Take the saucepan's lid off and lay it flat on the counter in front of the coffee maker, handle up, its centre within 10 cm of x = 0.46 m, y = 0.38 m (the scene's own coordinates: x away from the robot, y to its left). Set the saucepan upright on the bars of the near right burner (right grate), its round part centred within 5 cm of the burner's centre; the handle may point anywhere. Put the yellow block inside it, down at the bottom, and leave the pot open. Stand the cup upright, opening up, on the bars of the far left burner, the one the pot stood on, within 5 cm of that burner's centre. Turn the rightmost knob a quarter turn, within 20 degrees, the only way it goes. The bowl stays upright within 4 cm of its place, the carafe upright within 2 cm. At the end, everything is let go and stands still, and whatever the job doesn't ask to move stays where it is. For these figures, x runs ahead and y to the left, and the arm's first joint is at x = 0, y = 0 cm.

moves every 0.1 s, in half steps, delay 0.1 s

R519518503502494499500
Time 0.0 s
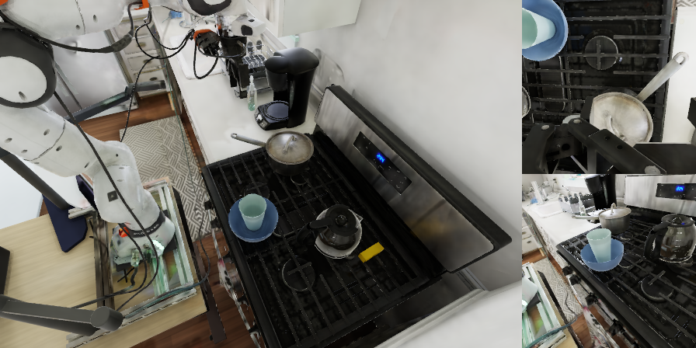C553 R485621420503599483462517591087e394556351

R540536504502488501500
R577566509507474502489
R608590509509464504489
R628608508512452505481
R639616510512446507490
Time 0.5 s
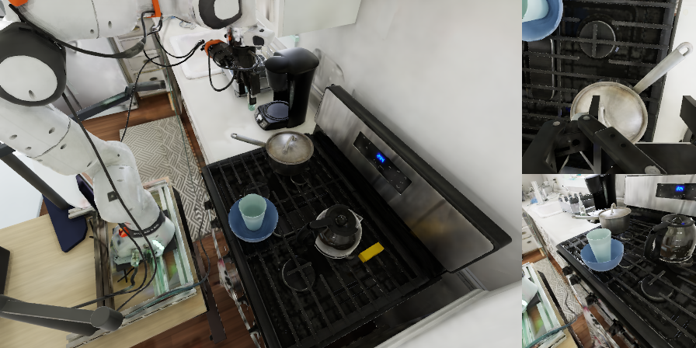C553 R494629422504599488451513586076e399556353

R641616511512440507482
R640614513512438507491
R634606515510444508485
R629596518510450508493
R613576520508460506492
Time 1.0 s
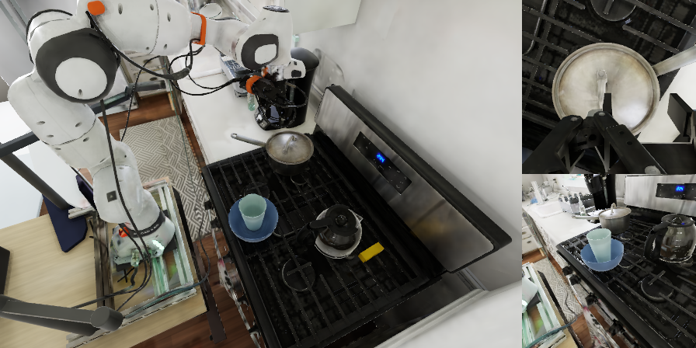C553 R517652423502600496425505565053e418557359

R597560522508468506500
R567532520507480504500
R544510518505488503500
R526494514504494501500
R517486510504496499500
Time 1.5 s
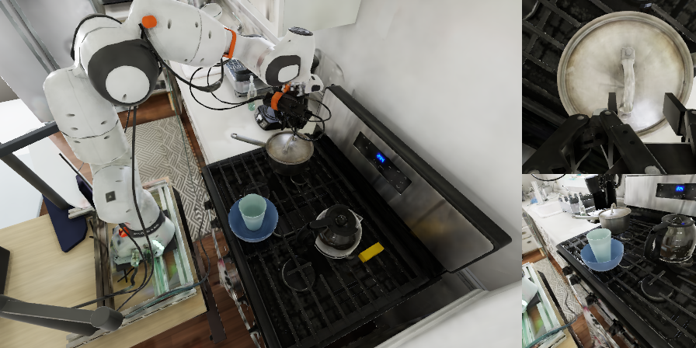C553 R529663425499600498416501554048e432562364

R510486508
R508490506
R505492505
R504496501
hold
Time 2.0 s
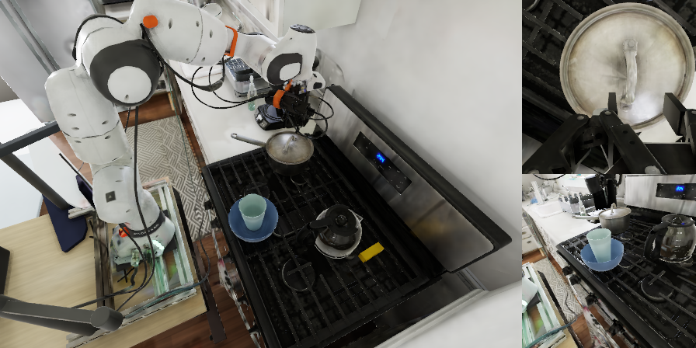C553 R531661426500600499415501552048e433562364

hold
hold
hold
hold
hold
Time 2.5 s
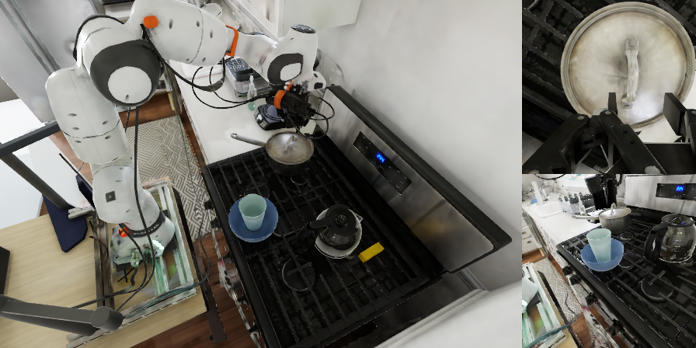C553 R531661426500600500415500552048e433562364

hold
hold
R500524500500502500500
R500550500500506500500
R500582500500508500500
R502604501501508498500
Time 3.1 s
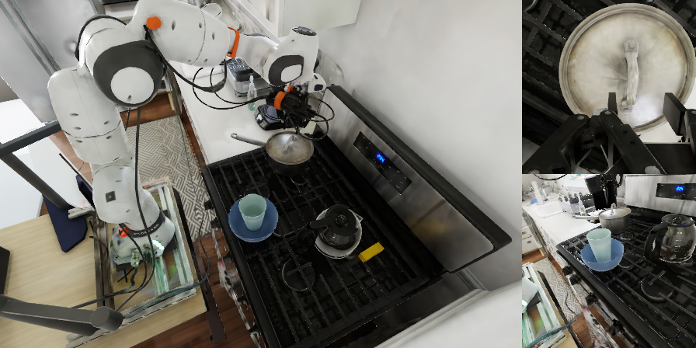C553 R531664426499600499415499552048e434563365

R502598501501508498500
R500580500501508496500
R500546500501508496460
R499520498500506494460
R498504499500506494460
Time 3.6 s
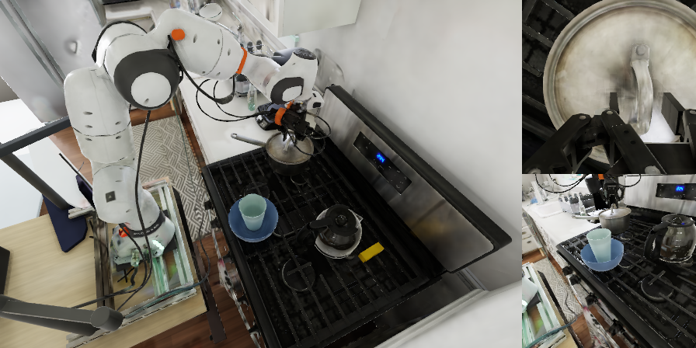C553 R531679426497600500416497554041e440566367

R498500499500506494464
R498500499500506494473
R498500499500506494482
R497500497498504494487
R497500495498502494487
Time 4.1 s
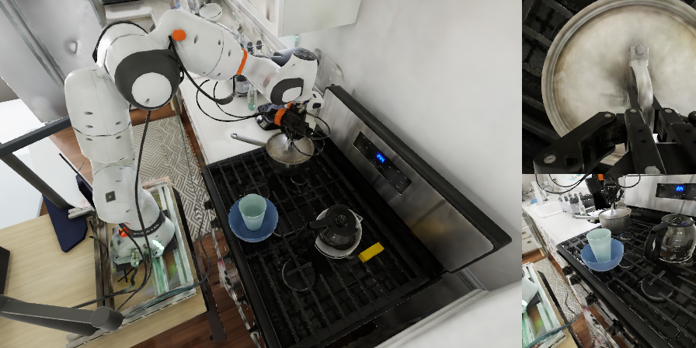C553 R532679426498600500417498555012e440566367

R497500495499500496487
R495500495
R495500495
R495500497
R497500497
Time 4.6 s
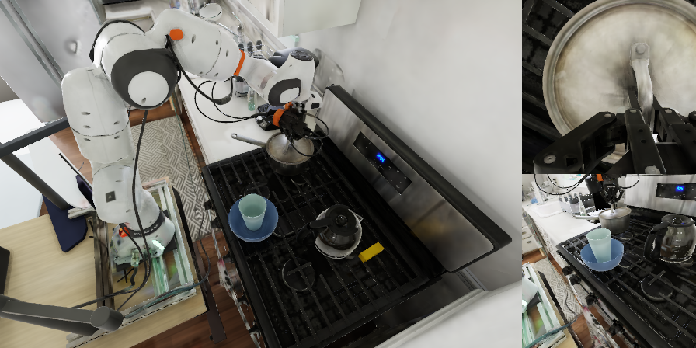C553 R531679426500600501417500556012e439565367

R497480497
R497460497
R497442497
R497426497
R499434498
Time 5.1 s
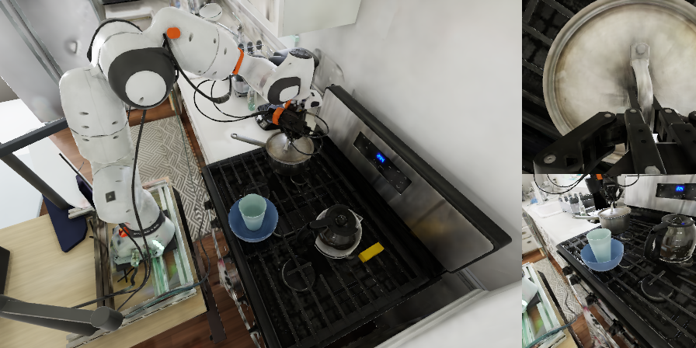C553 R531677426500600500417500556012e438564366

R503446503
R505464505
R506478507
R506484509
R508484508
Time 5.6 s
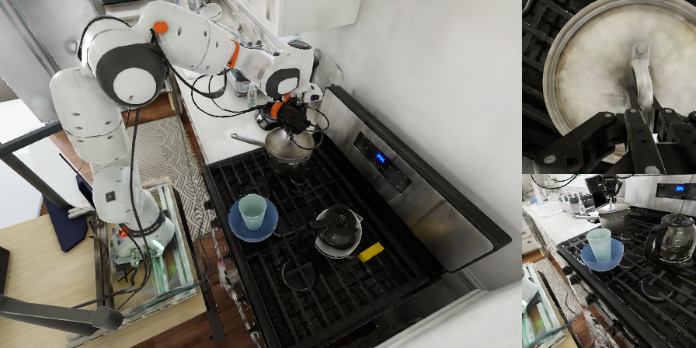C553 R530671425501600499417501556012e434563365

R508484508
R508486508
R508490508
R506496509
R504502507
